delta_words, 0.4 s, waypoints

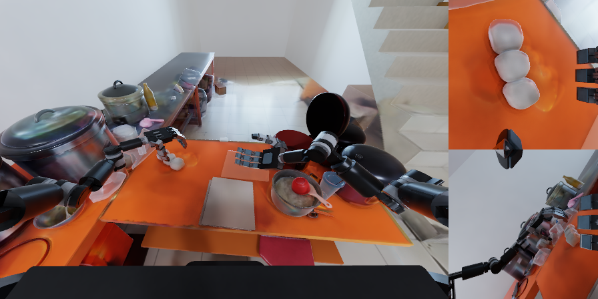R 117 470 574, -87 -50 4, 50 -87 3, 114, tips -109 -41 144, -160 -172 131, -134 -193 131, -109 -213 122. L -327 634 686, -8 99 -6, 20 8 98, 114, tips -111 43 144, -160 173 129, -136 197 130, -107 213 120. Base. Camera 773, 0 66 75, 100 0 0

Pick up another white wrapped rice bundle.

R down 3 tipaway 0t500500500i500500500m500500500r500500500 L right 1 down 34 near 2 tipaway 0t500500500i500500500m500500500r500500500 B500500500
